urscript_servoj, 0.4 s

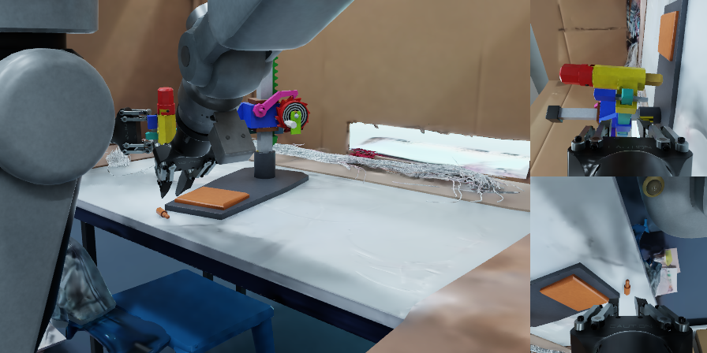R joints -33 27 -57 121 -150 18 -1, 222 -20 49, 21 67 -71, -96 29 0, 23. L joints 40 -31 46 -74 56 -17 -62, 389 172 101, 55 -84 2, 2 -2 -100, 38. Camera -270 -672 272, 71 66 -24, 68 -73 1
servoj([-0.5812, 0.4769, -0.9992, 2.1056, -2.6142, 0.3068, -0.0133]) # right
rq_move(197) # right
servoj([0.7054, -0.5445, 0.8096, -1.2971, 0.9736, -0.2931, -1.0829]) # left
rq_move(158) # left

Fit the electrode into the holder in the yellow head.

servoj([-0.5825, 0.5019, -1.0004, 2.0904, -2.6150, 0.3135, -0.0151]) # right
rq_move(196) # right
servoj([0.6952, -0.5492, 0.8044, -1.3007, 0.9754, -0.2787, -1.0526]) # left
rq_move(157) # left
